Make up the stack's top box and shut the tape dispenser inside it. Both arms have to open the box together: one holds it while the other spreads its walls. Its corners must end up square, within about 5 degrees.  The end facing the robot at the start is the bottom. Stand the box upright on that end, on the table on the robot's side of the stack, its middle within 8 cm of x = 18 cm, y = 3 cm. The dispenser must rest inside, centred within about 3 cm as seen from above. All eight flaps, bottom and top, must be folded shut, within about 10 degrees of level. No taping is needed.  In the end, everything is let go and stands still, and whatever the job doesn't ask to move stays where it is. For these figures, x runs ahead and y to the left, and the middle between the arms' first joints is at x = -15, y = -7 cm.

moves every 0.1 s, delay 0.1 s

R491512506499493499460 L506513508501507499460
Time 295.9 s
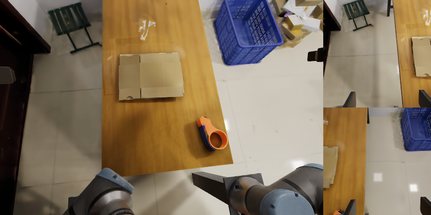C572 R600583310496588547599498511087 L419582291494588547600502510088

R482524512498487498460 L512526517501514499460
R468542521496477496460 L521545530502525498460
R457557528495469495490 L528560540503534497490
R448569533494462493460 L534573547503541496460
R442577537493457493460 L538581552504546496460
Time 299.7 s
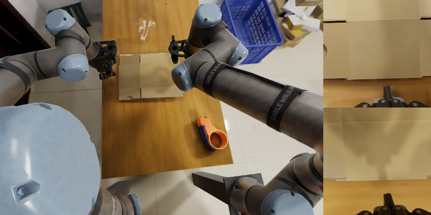C572 R539675347505600500495500600001 L454678343522598501505500400000

R496521500501500494500 L501525500499500514500
R496520500501500496500 L502523499499500511500
R492515500500500497500 L503517499500500508500
R489511499 L503511499500500505500
R487507499 L503507499
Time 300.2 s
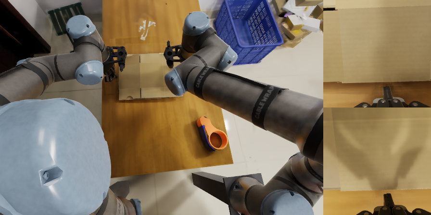C572 R538681347510600500495500600001 L454684343510599500505500400000

R485503499 L502504499
R488502499 L501502499
R491501500
R495500500
R496500500
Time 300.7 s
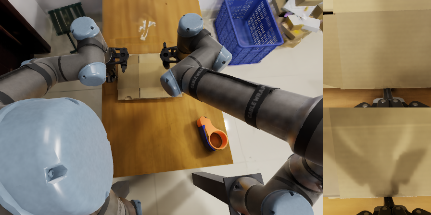C572 R535682347511599500495500600001 L455685343509600501505500400000

R496499500
R496499500
R496499500
R496500500
R496497500
R496495500
R495492500
R495489500
R494485500
R493483500 L502501500
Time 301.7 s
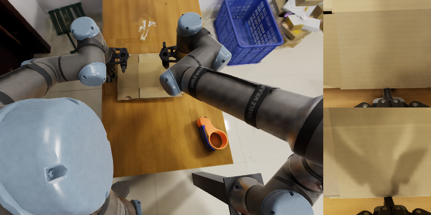C572 R535681347511599500495501600001 L454685343508600501505500400000

R492482500 L502501500500500498500
R491482500 L502501500500500497500
R489481499501500502500 L502501500500500495500
R488481499 L502501499500500494500
R487481499501500503500 L502502499500500493500
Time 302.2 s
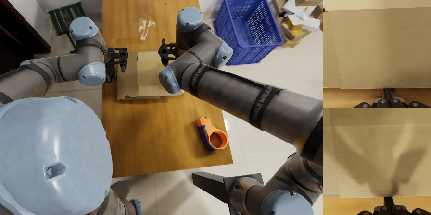C572 R534676347511599500495501600001 L454685343510599501505500400000

R486480499500500503500 L503502499500500492500
R484480499500500503500 L503502499500500491500
R484480499500499503500 L502502499500500491500
R482480499 L501501499500500490500
R480481499 L501500499500500489500
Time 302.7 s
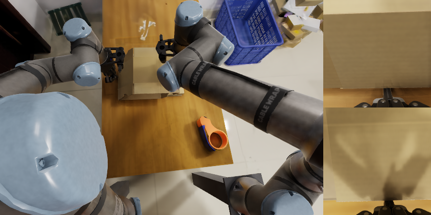C572 R530671347508600500495500600001 L455685343518598501505500400000

R478482499 L501500499501500488500
R476482499 L501500499501500487500
R475484499 L501500499501500487500
R473486498 L501500499501500486500
R473488498 L501500499500500486500
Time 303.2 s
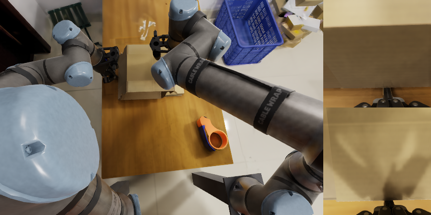C572 R523665347507600500495500600001 L456685343531595502505500400000

R472491498 L501499499500500487500
R473494498 L501499499500500487500
R474495498 L501499500501500488500
R477497498 L500499501501500490500
R480498498 L500499501501500492500
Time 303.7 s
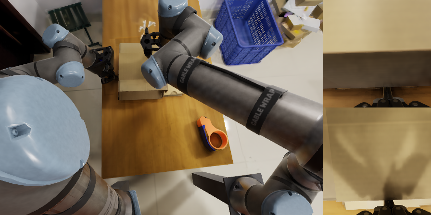C572 R516663346507600500495500600001 L456685343543590502505500400000

R485499499 L500499501500500494500
R488499499 L500499501500500496500
R492500499
R495500499
R497500499
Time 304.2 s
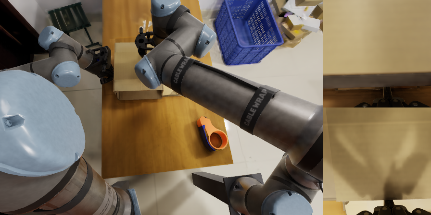C572 R512662346507600500495500600001 L456685343548588502505500400000

R498500500
hold
hold
hold
hold
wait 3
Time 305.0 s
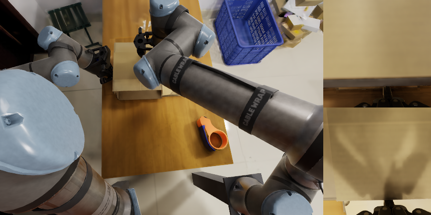C572 R511662346507600500495500600001 L456685343549587502505500400000

hold
hold
R510506498502505508500 L495494498502495496500
R519511496504510515500 L491488497503490493500
R525513493506515523500 L490485490504485489500
R528512490508517528500 L490484484505482487500
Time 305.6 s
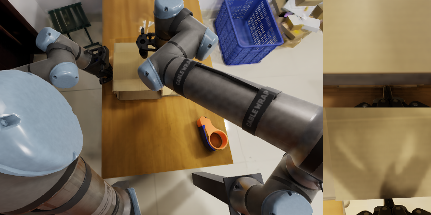C572 R512664346502600501498499600001 L455684343550586505508500400000

R526511485508519530500 L493486476505480486500
R524510482509519531500 L495488471506480486500
R515510475509520532500 L497490467506479486500
R508511469509520532500 L498491466506479485500
R501512464509520532500 L499491465506479485500
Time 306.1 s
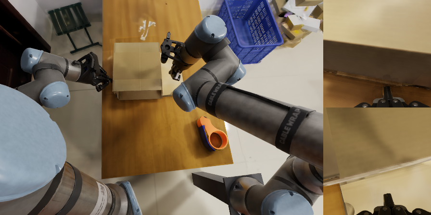C572 R519668341473595512519493598001 L453680336559578520528503404000

R496513460509519532500 L499491464506479485500
R493513458508519532500 L499491464506479485500
R491514456508519532500 L499491464506479485500
R491514455508519533500 L499491464506479485500
R491514455508519533500 L498491464506479485500
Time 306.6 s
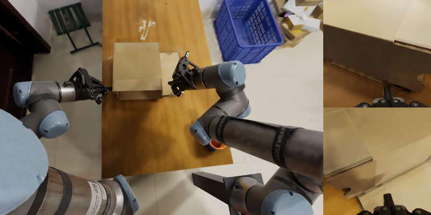C572 R517673330448580529541493591001 L453678325564567538549503413000

R495510465506515525500 L499492473504484489500
R498505475504510518500 L499494482503489492500
R500502484502506511500 L500496490502494496500
R501500492501503505500 L500498495501497498500
R501500496501502502500 L500499498
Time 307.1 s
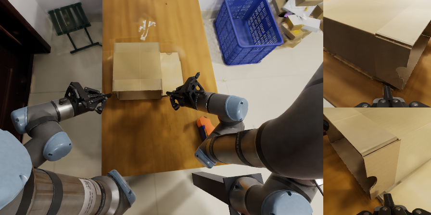C572 R515676321435564542554500584001 L453676318564558550562500421000

hold
hold
hold
hold
hold
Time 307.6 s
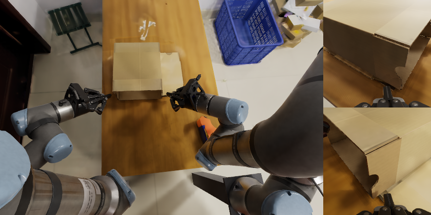C572 R516676321435563543555500583001 L453676317564557551563500422000

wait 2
R492500499 L508499500
R485499498 L517499499
R475499498 L526499500
R468498499 L533500501
R465498503 L535500504
R464498506 L536500507
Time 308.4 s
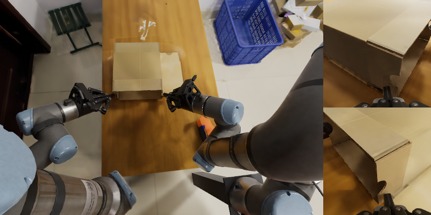C572 R511676320436563543555500583001 L458675318564558551562500422000

R467498511 L533500512
R470499515 L530500516
R476499518 L523501520
R481500521 L517501523
R487500521 L510501521
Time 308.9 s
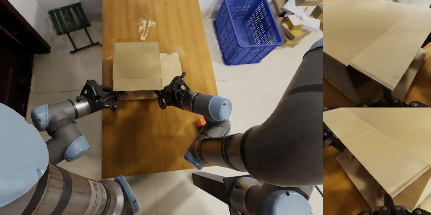C572 R502676323435563543555500583001 L467675321564557551562500422000

R492500520 L506501520
R495500515 L503501514
R497500511 L501501510
R505500500 L495501499
R512500491 L489501489
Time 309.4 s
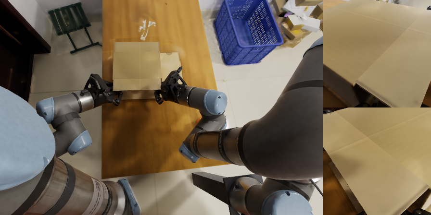C572 R499676328435563543555500583001 L469675327564557551562500422000

R524500487 L477501484
R534499487 L468500482
R536498492 L465500486
R536498496 L466500491
R526498499 L475500495
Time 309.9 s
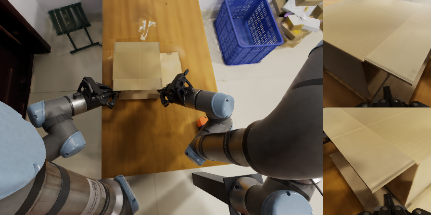C572 R506676325436563543555500583001 L462675323564558551562500422000

R517499500 L483500497
R510499500 L490500499
R505499500 L495500500
R502499500 L497500500
R501499501
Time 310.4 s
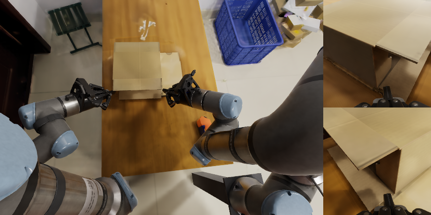C572 R511676325435563543555500583001 L457676322564558551562500422000

hold
hold
hold
R507497503492494502540 L493498502492505498540
R515496505484489503540 L484496503484510497540
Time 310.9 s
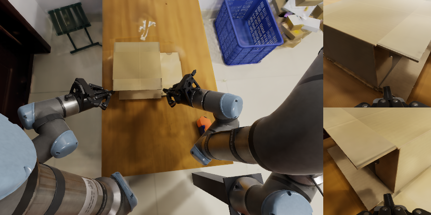C572 R512676325435563543555500584001 L456675322564557551562500422000

R520494509476484504540 L479494507477515495540
R523492513472481505540 L477492509472519494540
R520489519469480506533 L481489515469521494540
R515486525468480506517 L486488521468522493525
R508484531467480507509 L493487528467523493511
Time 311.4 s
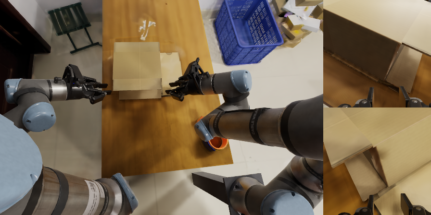C572 R517675328429568516541521589041 L450674325573563527550479416040

R502483537467480507509 L498487534467523493510
R497482540467480507500 L503487538467523493500
R493484542466480506500 L506488540467523493500
R490486541466480506500 L509490540467523493500
R487489540466479506500 L511492539466523494500
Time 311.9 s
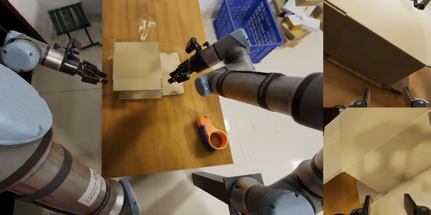C572 R517671340425562475518555582050 L449670337579559484525444421051

R484492538465479506500 L514496537466523494500
R481494537464478506500 L517498535466523494500
R484496529471482505500 L514500525474518495500
R487497521478487504500 L511501516482512497500
R491497513485491503500 L507502508490507498500
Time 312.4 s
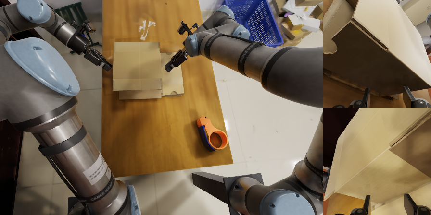C572 R513670350431546445501577564050 L453668347575543450506421439051

R495498507491495502500 L504502503495504499500
R498499503495497501500 L503502501498502499500
L502502500
L501502500
L501502500
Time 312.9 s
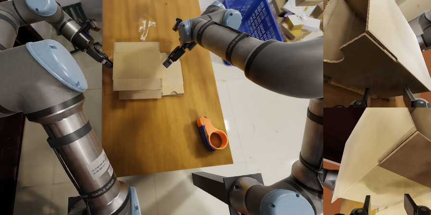C572 R512669351432541439497582558050 L454669348574540446503418443051

hold
hold
hold
hold
hold
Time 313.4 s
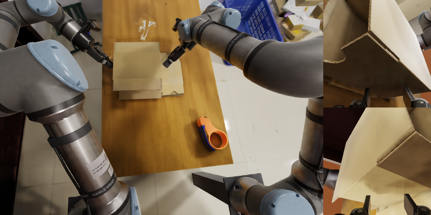C572 R512669351433540438497582557050 L454669348574540446502418443051

hold
hold
L499498500
hold
hold
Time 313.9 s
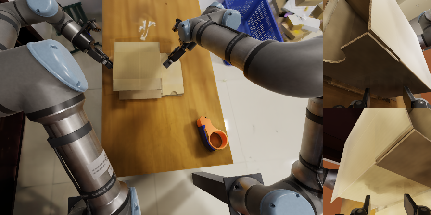C572 R512669351433541438497582557050 L454669348574540446503418443051

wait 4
R498500500 L501500500
R497500499 L502500499
R495500499 L503500499
R494500499 L504500499
R494500499 L505500499
R494500499 L505500500
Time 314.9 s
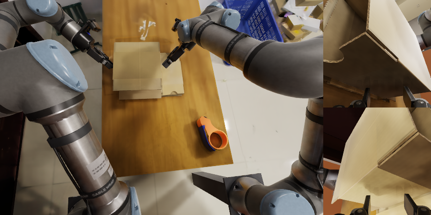C572 R511669351433541438497582557050 L454669348574540446503418443051

R494500499 L505500500
R493500499 L505500500
R494500499 L505500500
R495500500 L504500500
R497501500 L503500500
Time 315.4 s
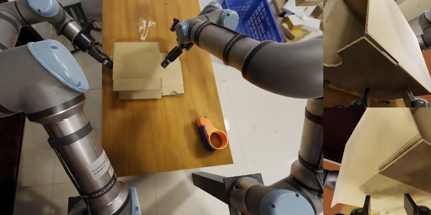C572 R509669351433541438497582557050 L455669348574540446503418443051

R498501500 L503500500
R498501500 L502501501
L502501501
hold
hold
hold
hold
L501500500
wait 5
R499494495508500500500 L501493496508500501500
R500487491516500501500 L501486492516500501500
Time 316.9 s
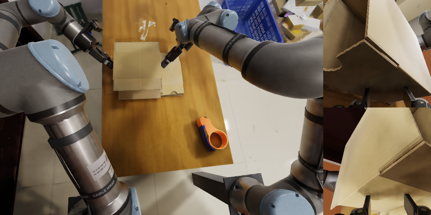C572 R509669351433541439497582558050 L456669348574541446503419442051

R500482486524500501500 L501482487523500501500
R500479483529500502500 L501479483528500501500
R500479480531500502500 L501479480531500502500
R501480479533500502500 L501480478532500502500
R501482478532501502500 L501483478531500502500
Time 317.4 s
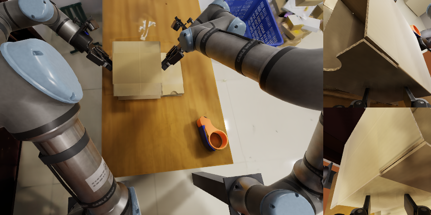C572 R509664347432553449496566575050 L456664344573553457504434425051

R501484478530501502500 L501485478530500502500
R501487481526501502500 L500488481526500501500
R501489481524500502500 L500490481525500501500
R501491481524500502500 L500491481524500501500
R501493483522500502500 L500492483522500501500
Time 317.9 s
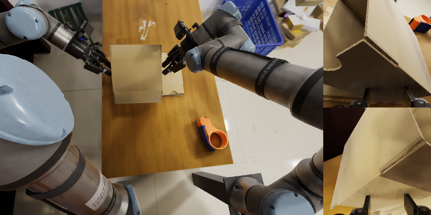C572 R509660340431565469495539592050 L457659337572565476505461408051

R501494482523500502500 L500493482522500501500
R501494481523500502500 L501494480523500501500
R501495482521500501500 L501496482521500501500
R501496481522500501500 L501496480522500502500
R501496480523500501500 L501497480523500502500
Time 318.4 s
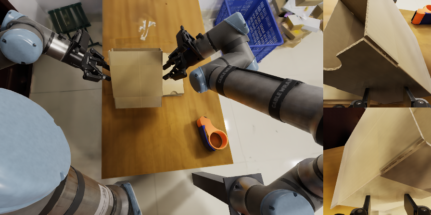C572 R509658336430569483495518598050 L457657333571570491505482402051

R501496481522500501500 L501497481522500501500
R501490477524500502500 L501490477524500501500
R501483473527501502500 L501483473527501501500
R501477469530501502500 L501478469529501501500
R502474466532501502500 L502475466531501502500
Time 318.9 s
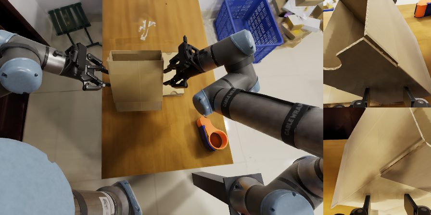C572 R510656329429571501495494600050 L457655326570571508505506400051

R503476468530501502500 L502479469530501502500
R504480471528501502500 L503483472528501502500
R504483475525501502500 L504487476526501501500
R505487477525501502500 L505490478525501501500
R506490478525501501500 L505493479525501501500
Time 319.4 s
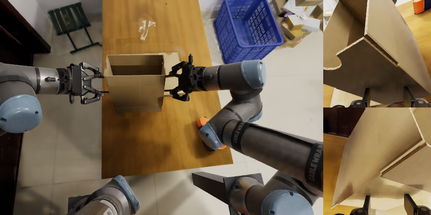C572 R511649320428565524496462592050 L458648317569565530503539408051

R506492481523501501500 L505495482522501501500
R507494481523501501500 L506497482523501501500
R508496480524501501500 L506499482524501501500
R507497482521501501500 L505500484521501501500
R506502482520501501500 L504503484520501501500
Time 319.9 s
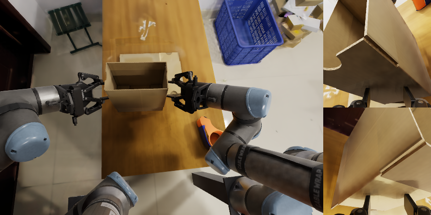C572 R512647314428558539498442581050 L460647311569558543502558419051

R505505481518501501500 L504506483518501501500
R504508480517501501500 L503509482517501500500
R504509480517501501500 L503510481517501500500
R503510479512500500500 L502511480511500500500
R503509478506500500500 L502510478506500500500
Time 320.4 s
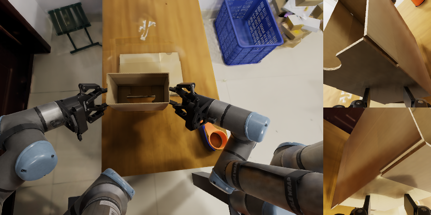C572 R513649308428547551499426567050 L461649306570548553501574433051

R502509477501500500500 L501510478501500500500
R502509477497500500500 L501510477497500500500
R501510476495500500500 L500511477495500500500
R501510477494500500500 L500511477494500500500
R501513479493500500500 L500512479492500500500
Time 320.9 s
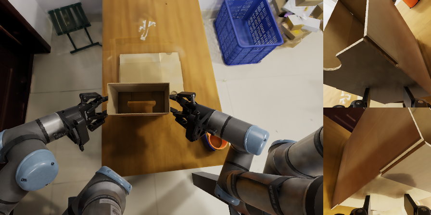C572 R514652302428547551499426567050 L461651300569548554501574433051

R501514482492500500500 L500514481491500499500
R501515485491500499500 L500514484491500499500
R501514488492500499500 L500514487492500499500
R500515490493500499500 L500514490493500500500
R500514492493500500500 L500514492493500500500
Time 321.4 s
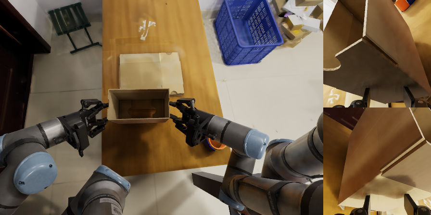C572 R514656297428551547499432573050 L462655294570552549501568427051

R500514494494500500500 L500514494494500500500
R500513495495500500500 L500513495494500500500
R500512496495500500500 L501512496495500499500
R500512497496500500500 L501511496495500499500
R500510498496500500500 L501509497496500499500
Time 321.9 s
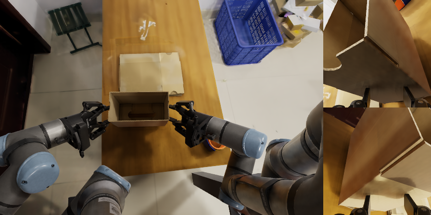C572 R514659295428554544499436577050 L462659293569555547501564423051

R500509499497500500500 L500509498496500500500
R500508500 L500508498497500500500
R500507500497500500500 L500508499497500500500
R500506500 L500507499
R499506501 L500507499
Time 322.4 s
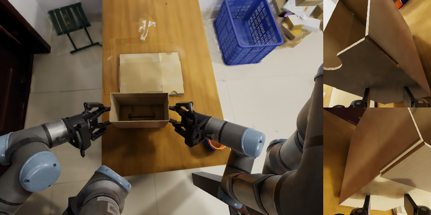C572 R514662295428555542499438579050 L462661293569556545501562421051

R499506501 L500507499497500500500
R499506501498500500500 L501506499
R499505501 L501506500
R500505500 L501505500
R500504500498500500500 L501505500498500499500
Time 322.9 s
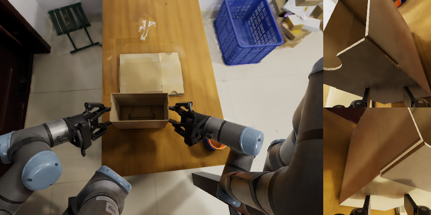C572 R514663295428556541499440580050 L462663293569557544501560420051

R500504500 L500505499
R499504500 L500505499498500499500
R499505501498500500500 L500506499
R500505501 L500506499497500500500
R500505501 L500506499
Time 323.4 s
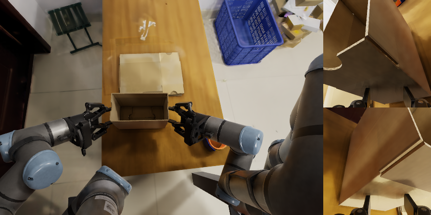C572 R514664295428557540499441581050 L462664293569557543501559419051

R500505501498500500500 L501505499
R500503500 L500504499
R500502500 L500503499
L500502499
hold
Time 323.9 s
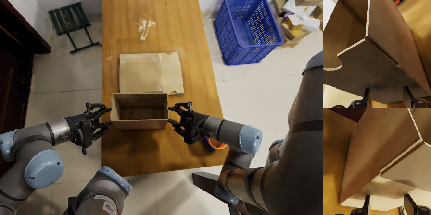C572 R514665295428557539499442582050 L462665293569558543501558418051

hold
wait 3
R506496501500500500470 L492495499499500499470
R513491501500500500470 L485490499499500500470
R521486499499500498470 L480477500496499503470
R529483498498501496490 L477467501492498506490
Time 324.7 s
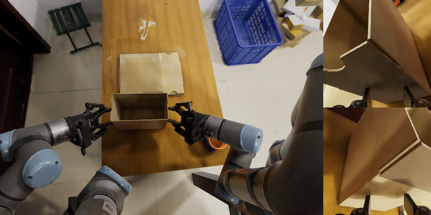C572 R515665295428557539499442582042 L461664293570558542502557418045

R537481492495501491486 L480451502485496512480
R544479487492501487500 L484437503479494516495
R548480482490502482500 L490427503474493520500
R544484482490501483500 L494440503479494517500
R546484479489502481500 L497437503477493519500
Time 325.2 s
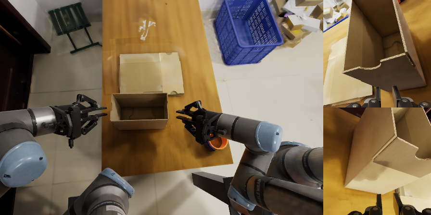C572 R525659293434566536494447585020 L455650293560572534498543410020

R539488482490501484500 L499454502484494514500
R545485478488502480500 L516461502481494516500
R552484475486502477500 L532468501478493519500
R558489470484502472500 L549479500476492520500
R564494466482502469500 L560488500475492521500
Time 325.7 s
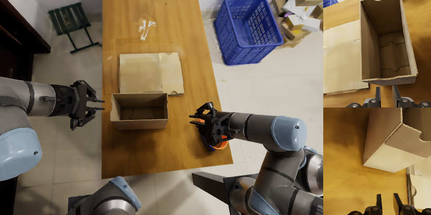C572 R537655287449581528486460590020 L459636294545587520498523403020

R565502464481502467500 L557505501479493518500
R564509463481503466500 L550519501483494515500
R558512465482502468500 L536533501489496510500
R552513468484502471500 L524542501494498507500
R543512474486502476500 L514543501497499504500
